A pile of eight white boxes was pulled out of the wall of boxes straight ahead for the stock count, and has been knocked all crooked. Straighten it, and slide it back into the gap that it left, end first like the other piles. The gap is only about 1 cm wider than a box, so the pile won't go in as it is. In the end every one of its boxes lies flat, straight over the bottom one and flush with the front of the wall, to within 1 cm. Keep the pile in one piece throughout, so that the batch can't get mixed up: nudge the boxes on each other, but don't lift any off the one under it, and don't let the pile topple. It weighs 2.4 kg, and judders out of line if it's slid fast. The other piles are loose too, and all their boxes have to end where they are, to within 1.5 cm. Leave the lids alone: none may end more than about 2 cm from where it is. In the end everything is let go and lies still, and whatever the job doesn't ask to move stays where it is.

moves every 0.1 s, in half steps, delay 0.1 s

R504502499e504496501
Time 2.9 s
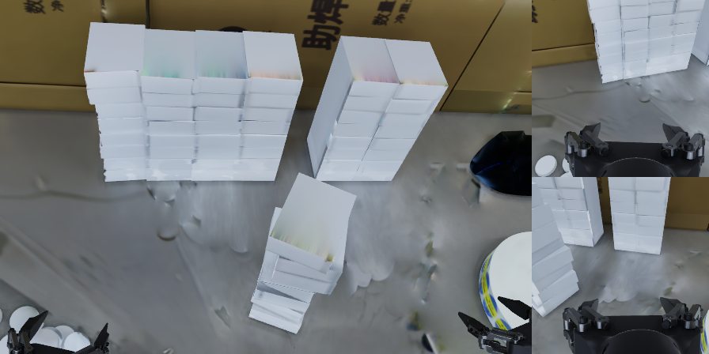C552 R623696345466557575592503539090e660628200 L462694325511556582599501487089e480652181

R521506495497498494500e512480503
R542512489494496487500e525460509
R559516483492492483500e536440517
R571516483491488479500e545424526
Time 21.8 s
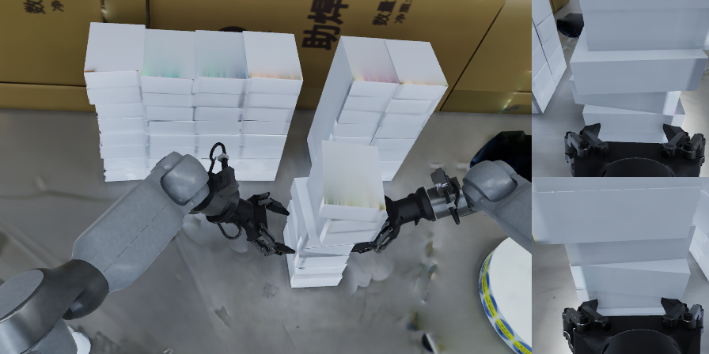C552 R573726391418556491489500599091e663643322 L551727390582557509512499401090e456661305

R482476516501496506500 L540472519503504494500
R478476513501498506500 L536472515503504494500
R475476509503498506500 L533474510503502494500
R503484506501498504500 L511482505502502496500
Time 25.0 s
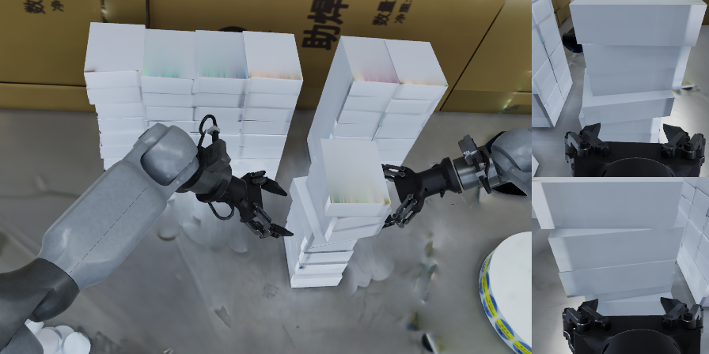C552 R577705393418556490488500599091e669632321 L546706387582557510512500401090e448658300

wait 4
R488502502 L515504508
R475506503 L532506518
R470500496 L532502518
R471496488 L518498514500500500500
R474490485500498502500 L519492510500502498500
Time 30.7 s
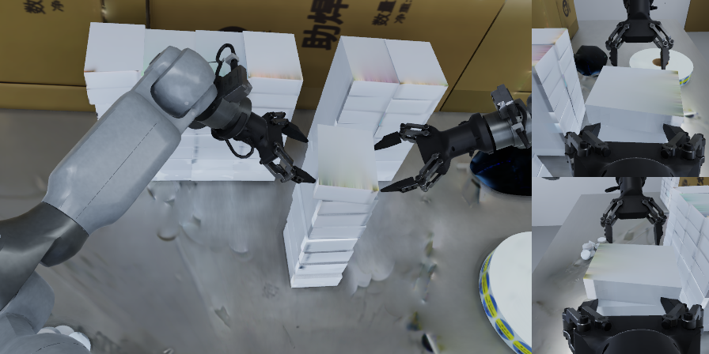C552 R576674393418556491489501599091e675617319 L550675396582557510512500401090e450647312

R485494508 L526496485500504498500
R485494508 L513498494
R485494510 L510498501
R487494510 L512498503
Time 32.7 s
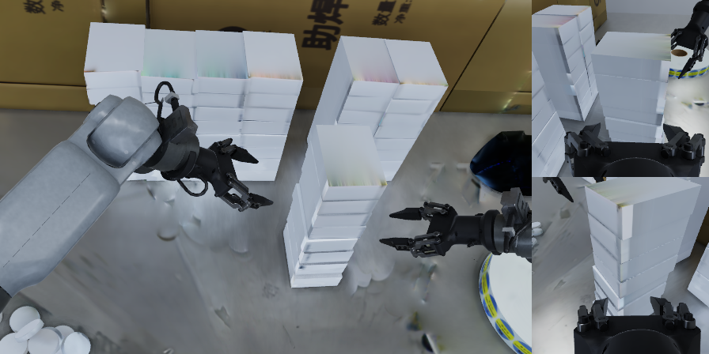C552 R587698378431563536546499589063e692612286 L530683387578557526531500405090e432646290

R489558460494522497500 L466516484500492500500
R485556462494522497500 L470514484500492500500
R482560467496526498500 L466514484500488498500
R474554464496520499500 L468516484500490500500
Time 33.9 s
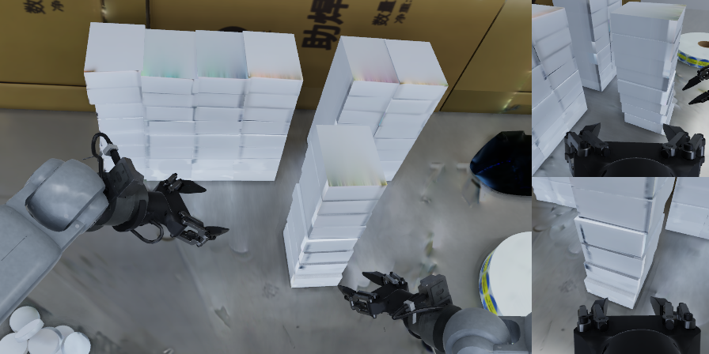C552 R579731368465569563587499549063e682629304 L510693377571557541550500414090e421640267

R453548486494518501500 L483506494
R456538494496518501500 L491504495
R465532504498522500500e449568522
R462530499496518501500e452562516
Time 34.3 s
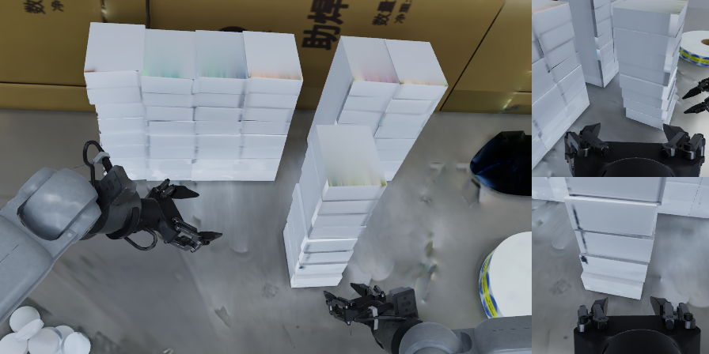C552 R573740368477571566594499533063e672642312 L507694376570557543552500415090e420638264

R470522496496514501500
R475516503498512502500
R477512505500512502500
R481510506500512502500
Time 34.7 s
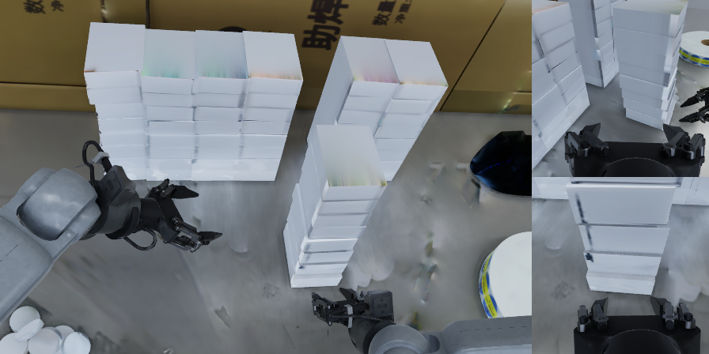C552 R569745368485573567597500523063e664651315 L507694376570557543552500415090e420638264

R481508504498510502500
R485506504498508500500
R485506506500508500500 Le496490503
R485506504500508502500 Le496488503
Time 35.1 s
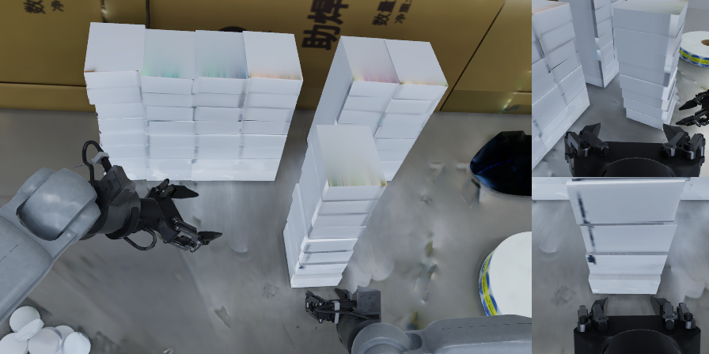C552 R567746369490573567599500516063e660655316 L507694376570557543552500415090e420638264

R488506502500508502500
R492504503
R494502501
hold
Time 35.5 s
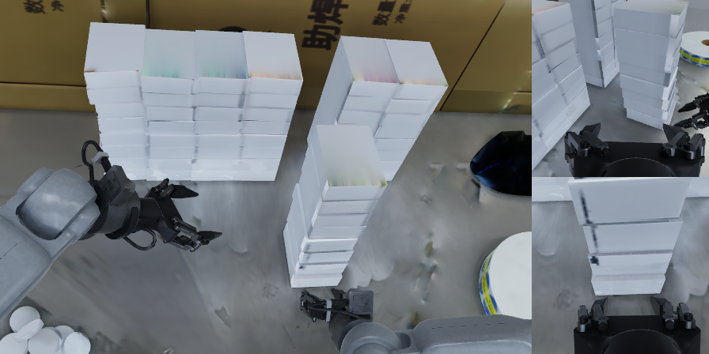C552 R566747370492573567599500512063e657657317 L507694376570557543552500415090e420637264

hold
hold
hold
hold
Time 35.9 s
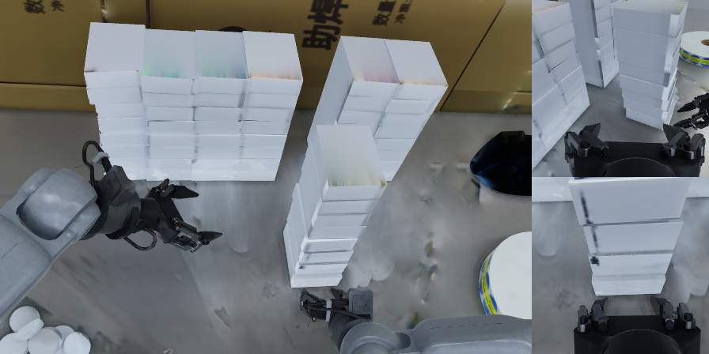C552 R565747370492573568599500511063e658656317 L507694376570557543552500415090e420637265

R513494492502484500500 L510506503500502500500
R528490485504466501500 L517510508500504500500
R552486486504462499500 L531518512500510500500
R561480494506464499500 L538524517500512500500
R560472502506464499500 L542526519498512500500
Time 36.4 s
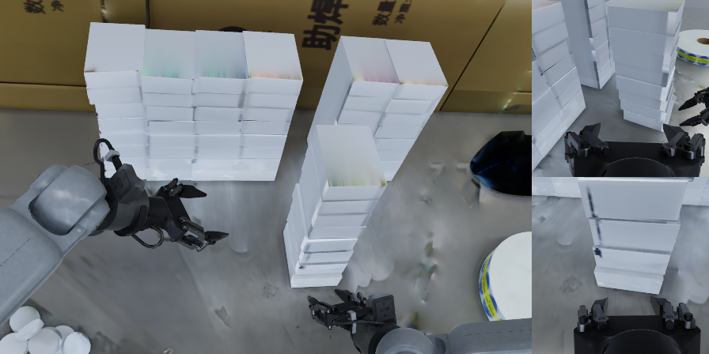C552 R568745366474571565594502535063e669647313 L512696378572557540548500412090e422640269

R562470506506466499500 L540526519498514500500
R558464517506466501500 L540524521500514500500
R558466519506464499500 L540526521500512500500
R558464532508466499500 L540526519500512500500
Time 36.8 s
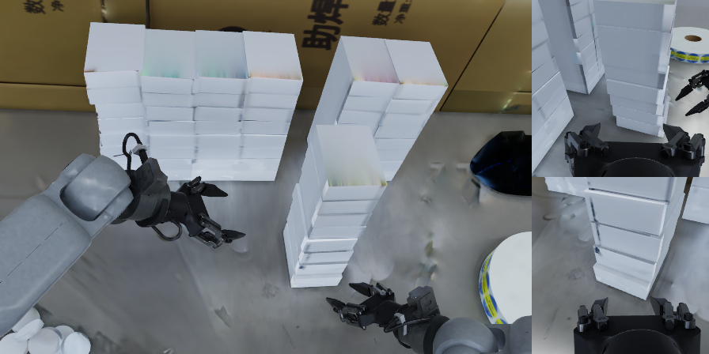C552 R575738366455568558580502560063e681632304 L520701382576557533540500408090e427646279

R556466533506466501500 L538528519500514500500
R549464541506466501500 L538526519500514500500
R545464546506466501500 L538526521498512500500
R534462551506466503500 L540526519498512500500
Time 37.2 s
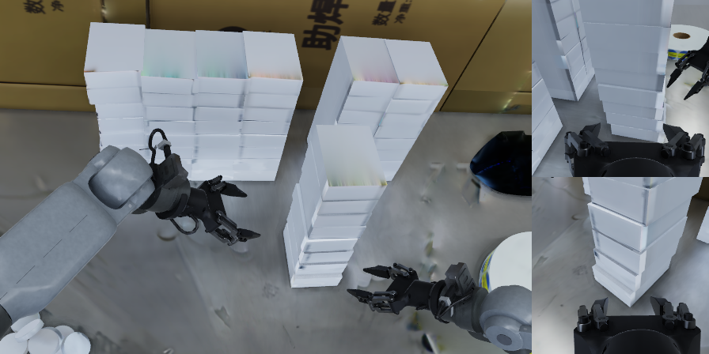C552 R583732369439565544560502580063e687621297 L529706385579556525530500405090e434650288

R527462554506466503500 L540528519500512502500e543524542
R519462555506464503500 L538528519500512502500e545524540
R509460556505462505500 L540524521500512498500
R499462554505464505500 L538526521500512500500
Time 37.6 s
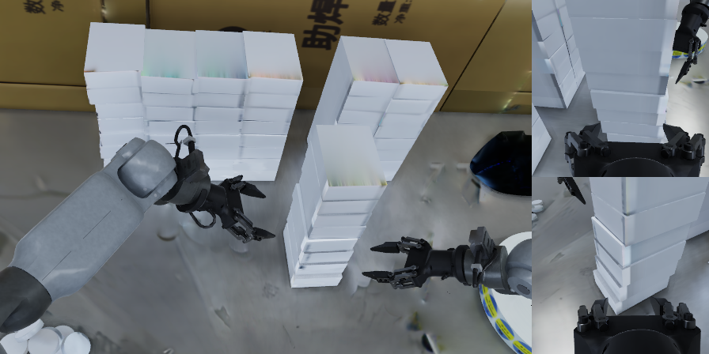C552 R587725377426562527536502593063e686620300 L538711389581556517521500402090e442654297

R493466554505464505500 L538528521498512502500
R486472547503462504500 L530522516498510500500
R482476546501464504500 L519518512500508500500
R484486532502478502500e468524542 L507514507
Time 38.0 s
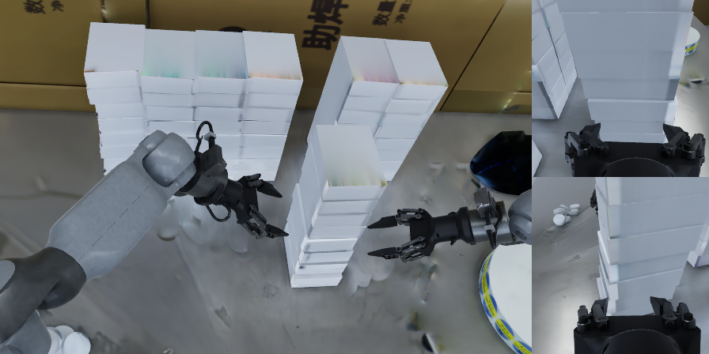C552 R586718384419558506509502600063e680623310 L545716393582556511513500401090e450656304

R486492530502488500526e474522531 L504504502
R489498521500488502526
R489498525500488502518
R489496523500490502505
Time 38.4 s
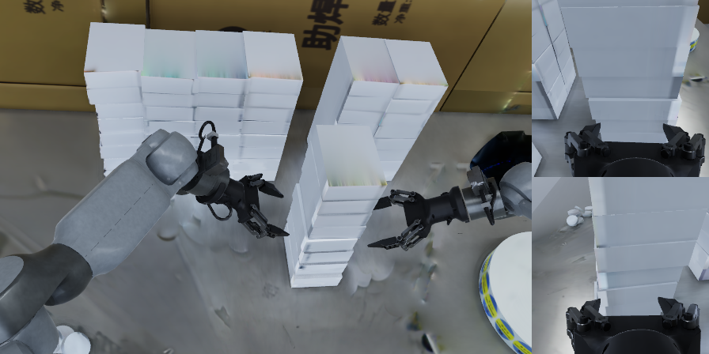C552 R584717389418557497497501600086e674627318 L546717393582556510512500401090e451656306

R492496519502492500500
R494496515502494500500
R495496511500494500500
R495496511500494500500
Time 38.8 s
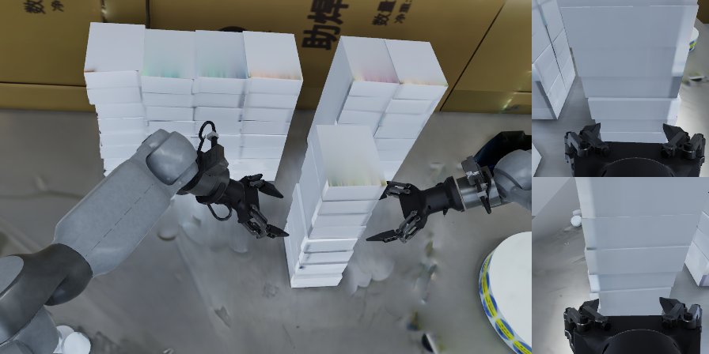C552 R583716393418557493492501600088e670628323 L546717393582556510512500401090e451656306

R493496511500494502500
R495496511
R497500508
hold
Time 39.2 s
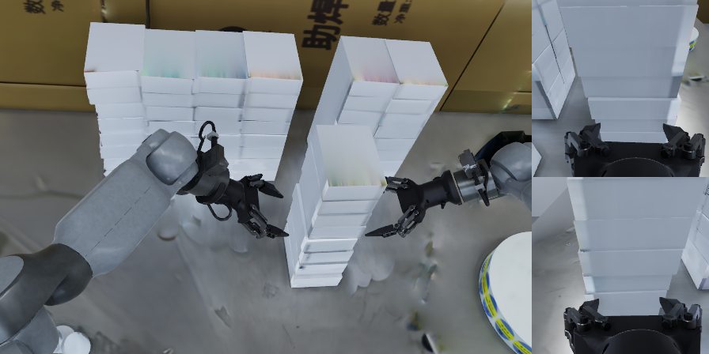C552 R582716395418556491489501599088e667629326 L546717393582556510512500401090e451656306

hold
hold
R472502496 L524504501
R442506495 L548508504
R445500489500496500500 L546502502
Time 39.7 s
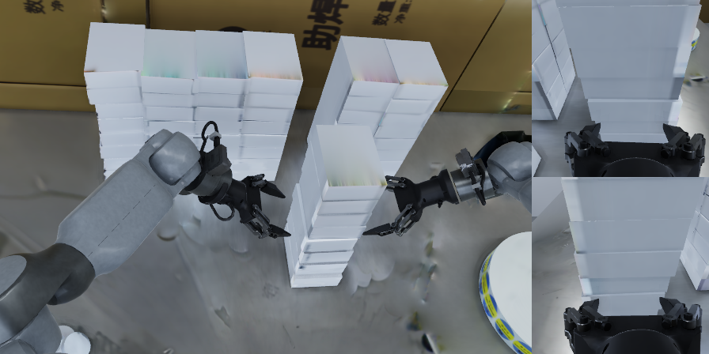C552 R579716395418556491490501600088e666629326 L548717393582557510512500401090e452656306

R465494490500496502500 L526496501
R478490497502498502500 L518488500500500498500
R470486494501496504500 L527484497503502494500
R474486495 L529482498503504494500
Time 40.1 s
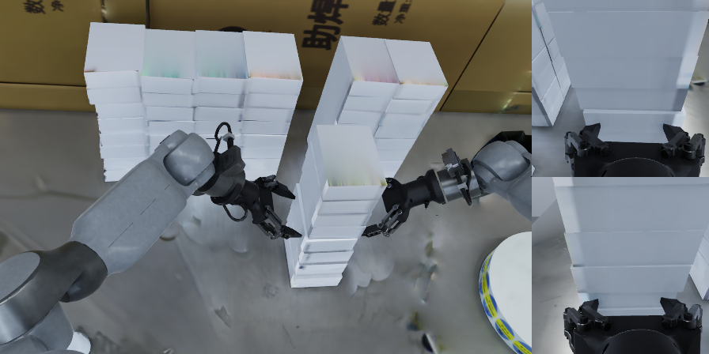C552 R574716394418556490489501599089e665630327 L552717394582557510512499401090e455657308

R478484497 L531480498503504494500
R478484497 L531480498503504494500
R478484497 L531480498503504494500
R508486501502498502500 L506484499500502498500
R536486503500500500500 L482486502500500500500
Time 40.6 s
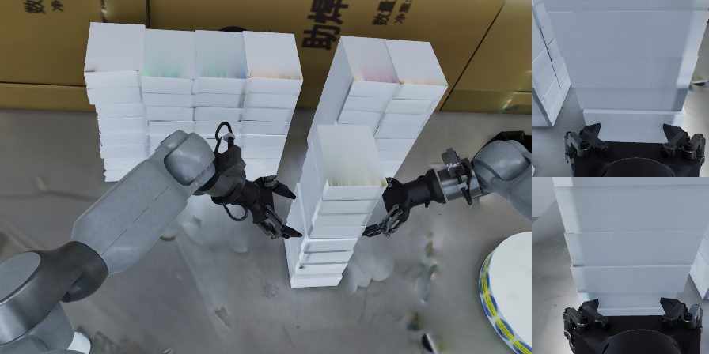C552 R575716394418556490488501599089e665629327 L553717394582557509512500401090e455657308

R536490505 L482488502
R523464509 L487462504
R505428505 L501428506
R493444505 L515442510e503498504
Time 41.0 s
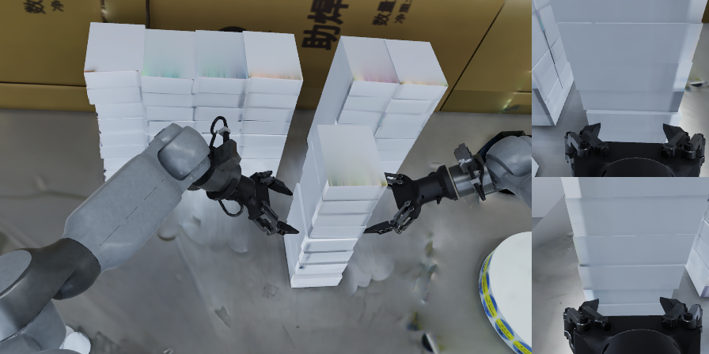C552 R579710394418556489488501599089e667628326 L550712394581557509512499401090e453655308

R490484503 L528484506e518512504
R484502496 L531504496
R480498496 L520496499
R478492495500498502500 L518490498500500498500
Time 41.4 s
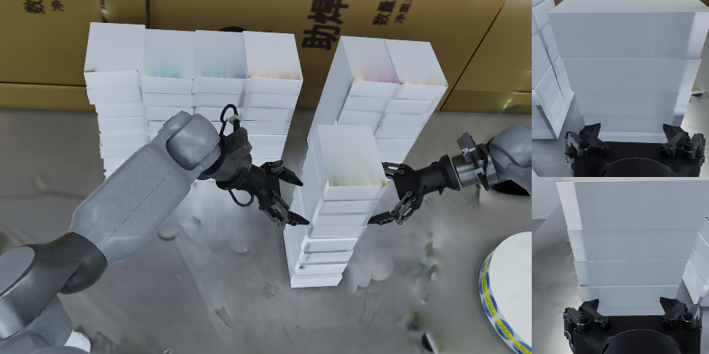C552 R577705395418556490489501599089e668625325 L554707395582557509512499401090e454655309

R476490497501496504500 L527484495503502494500
R472488494 L519486496503502494500
R469486494 L513484496
R467486492 L511484495
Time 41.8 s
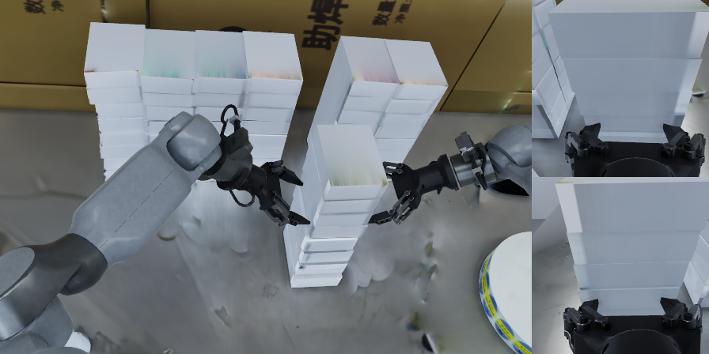C552 R576705395418556490489500599089e668625326 L554707395582557510512500401090e454655309

R467486492 L511484495
R494488497500498502500 L491486495500502498500
R520490501500500500500 L468488496500500500500
R520456504 L474458501
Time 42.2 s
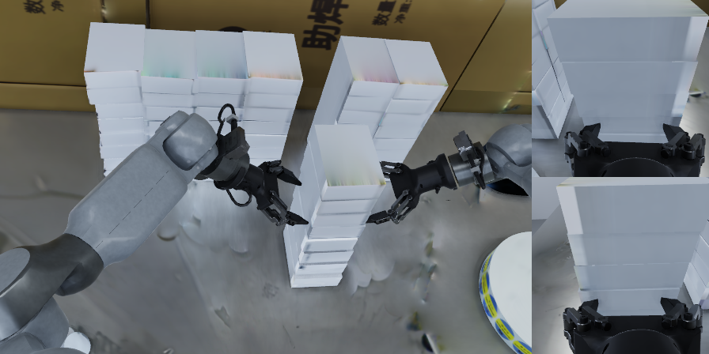C552 R575704395418556490488501599089e668625325 L552706394582556509511500401090e453655308

R513428508 L490426503
R493444505 L514440504
R484482500 L516482502e511506505
R483500494 L518504498e514512502
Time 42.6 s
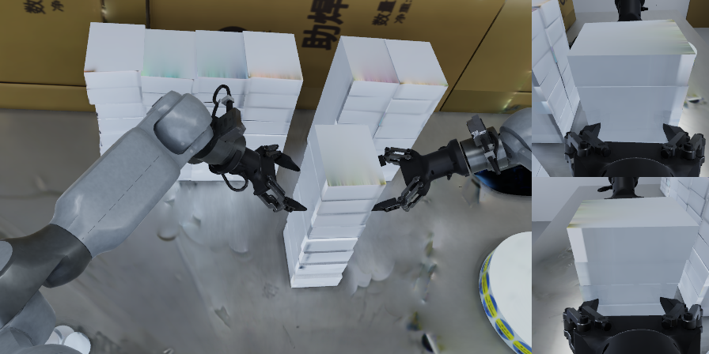C552 R576695396418556491489500599089e670621324 L550696395582557510512501401090e450652308

R483498494 L520496499
R481496494500498502500 L516492500500502498500
R477492493 L518488498
R481492494 L520488499
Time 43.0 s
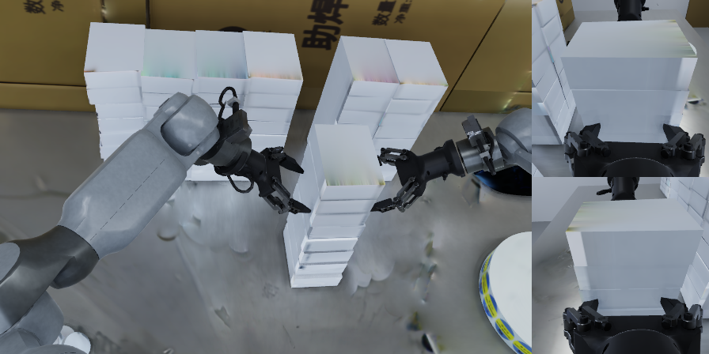C552 R574695395418556491489500599089e670621324 L552696395582557510512500401090e452653309

R485492494 L521488497
R485492494 L523488497
R487492494 L523488497501502494500
R516492498 L494488497501502496500
R544492502500498500500 L464488497500500498500
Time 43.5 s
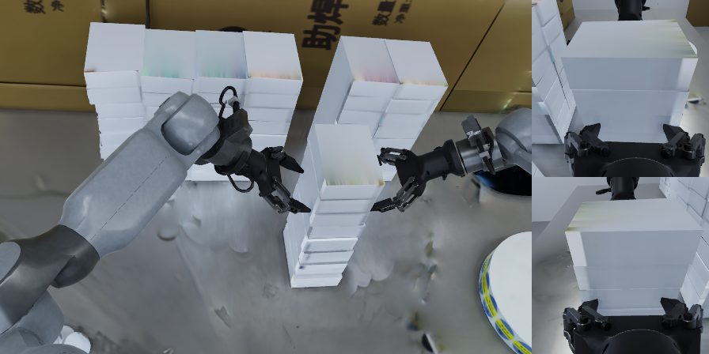C552 R574695395418556490489500599090e671621324 L552696395582557509512499401090e452653309

R539496507 L466492500
R535506482501516496473 L476496499500496500500
R529514449501526494473 L487496490500496500500
R534518438499524496481 L483500492
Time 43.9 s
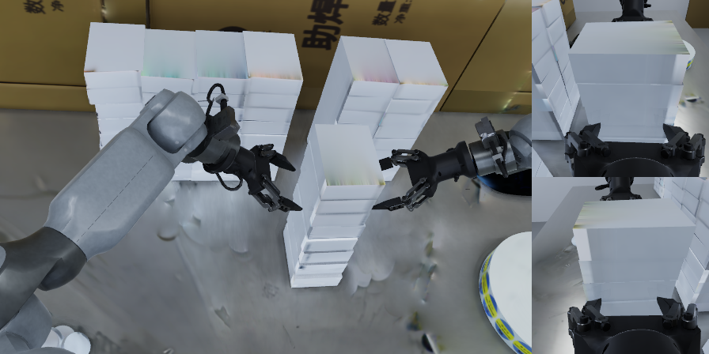C552 R580694394418557496495500600074e675620319 L547695394582557510513500401090e448652306

R535526448499528496495 L473498487500490500500
R531536460499536494500 L460498481500486498500
R526546451497536494500 L451498474500486498500
R521552448495536495500 L455498474500486500500
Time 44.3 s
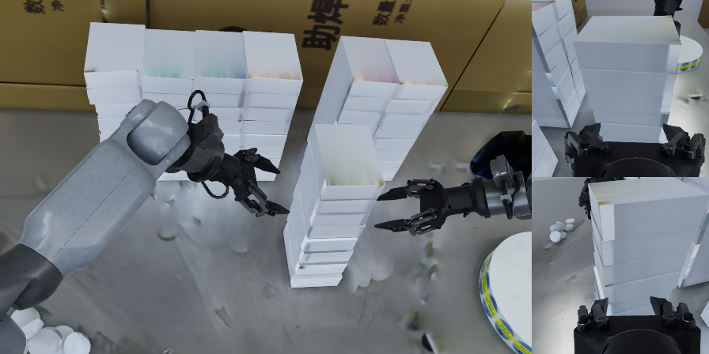C552 R585700386421560515518499598063e685617303 L539695391580557517521500402090e442652299

R513560447495538495500 L457496474500486500500
R509564445495538493500 L457496474500486498500
R499564441495536495500 L455498474500486498500
R491562444495536495500 L455500474500486500500
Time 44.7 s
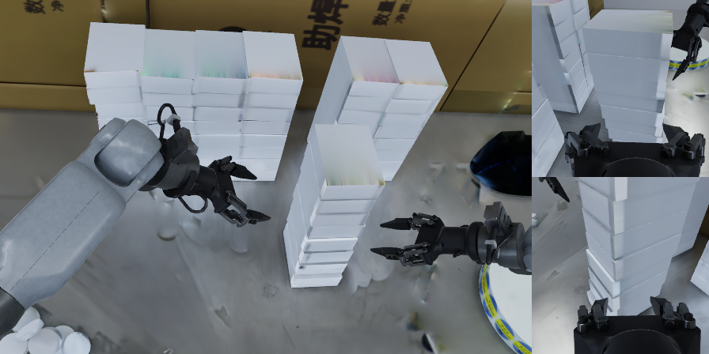C552 R587711380431563536546499589063e690615292 L530694387578557525531500405090e435652288

R483564443493536495500 L455498474500486500500
R475564444492536497500 L455496474500486500500
R466566449492534497500 L453498476500484500500
R458566452492534497500 L455498476500484500500
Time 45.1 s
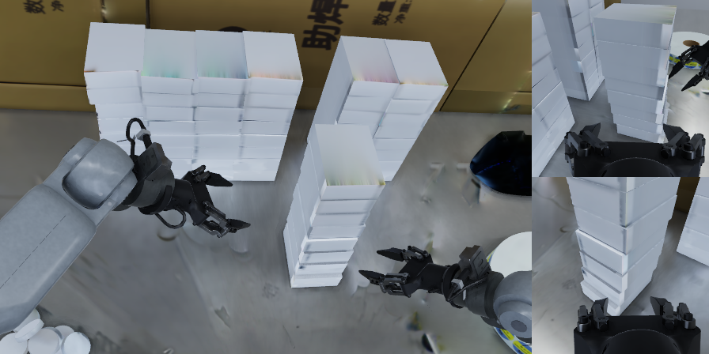C552 R585723373447566553570499572063e689618293 L519694382575557534541500409090e428649277

R451562459492534499500 L455500474500486500500
R444562463492532501500 L455498474500486500500
R441560470494532499500 L462498479500490500500
R444556477494530499500 L476498485500494500500
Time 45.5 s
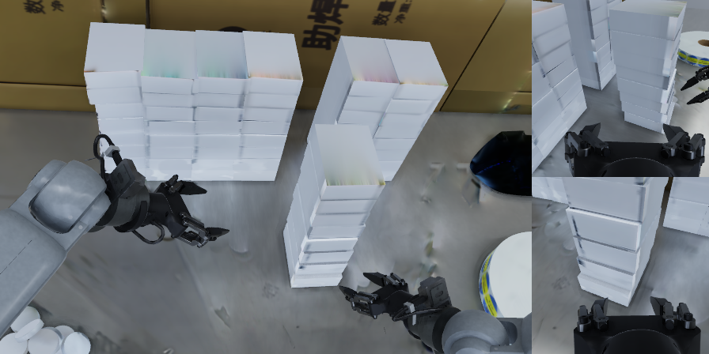C552 R579735369465569563587499549063e681631304 L509694377571557541550500414090e423645266

R454536484494518501500 L487500492
R461526493496516501500 L497500496
R471522502498522500500
R466522498496520499500
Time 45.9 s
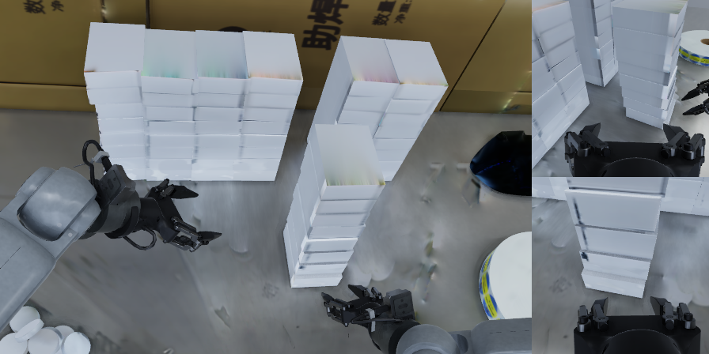C552 R573742368477571567594500533063e671644312 L507694376570557542552500415090e422643263

R472514496496512501500
R476510501498510502500e473534503
R487510504498514500500e474534501
R484510502498512500500
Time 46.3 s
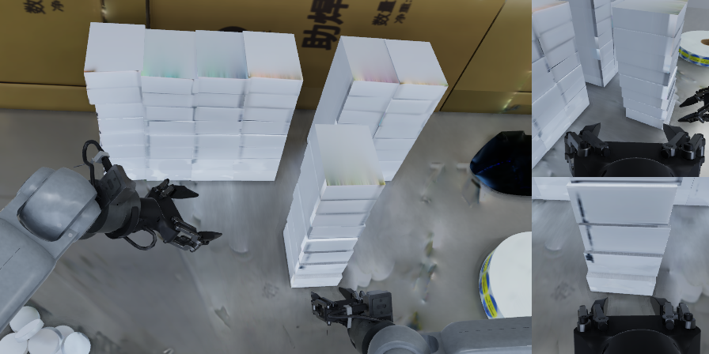C552 R569745368484572567597500522063e664652315 L507694376570557543552500415090e422643263

R486506502498510500500 Le494488499
R488506502498508500500 Le494486501
R487504504500508500500
R490506503500510500500
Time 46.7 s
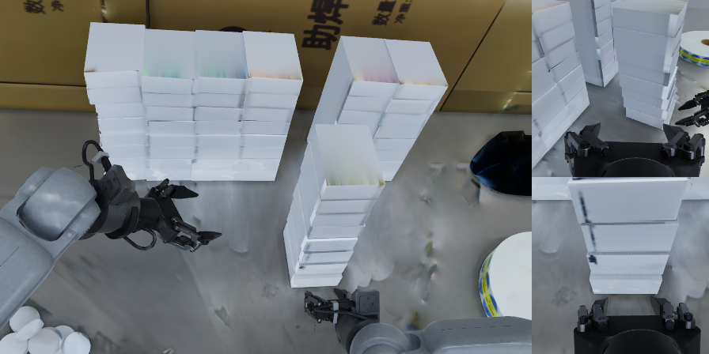C552 R567747369490573567599500515063e659656316 L507694376570557543552500415090e421642263

R490504501498506500500
R492502499
hold
hold
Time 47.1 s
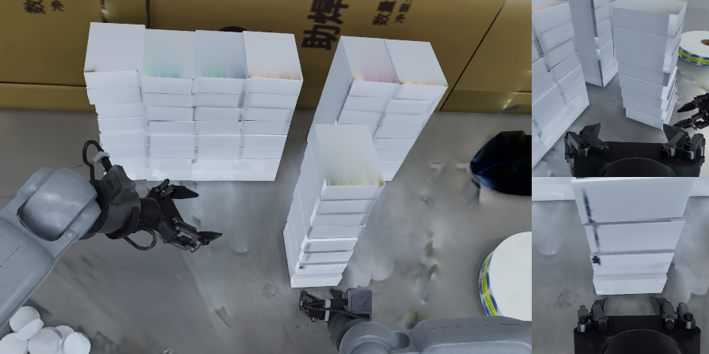C552 R565747369492574567599500512063e657658317 L507694376570557543552500415090e421641263

hold
R500500514
R499500526
R497492536504500502500
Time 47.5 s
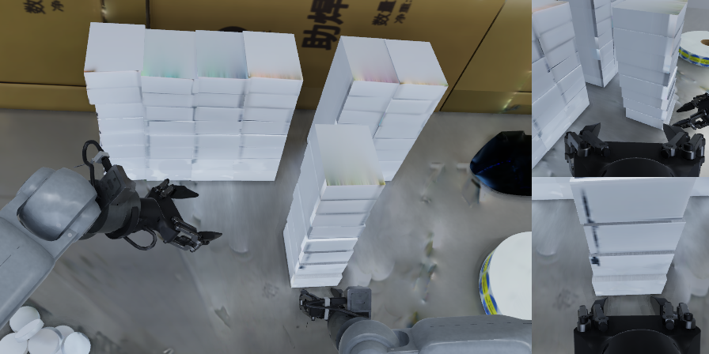C552 R565748371492574567599500512063e656658317 L507694376570557543552500415090e421641263

R497488536506502503500
R500490534
R499488538
R499488540
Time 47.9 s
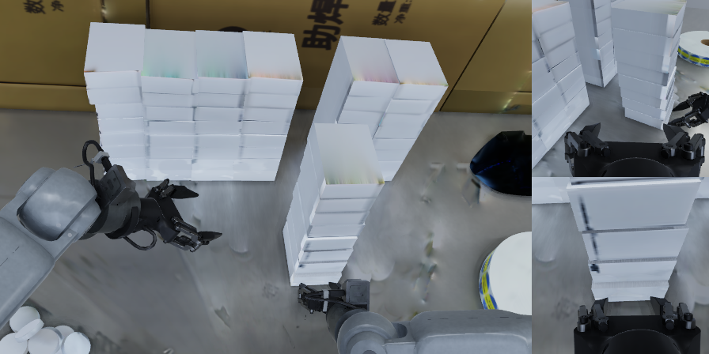C552 R565748374492574567599501511063e656658318 L507694376570557543552500415090e421641263

R499488540
R499488540
R499488538
R499488538
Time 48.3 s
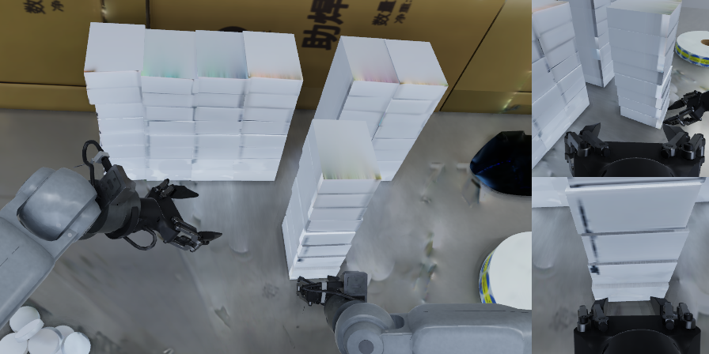C552 R564748378492574567599501511063e655658319 L507694376570557543552500415090e421641263

R501488538
R501488540
R501488540
R501488540
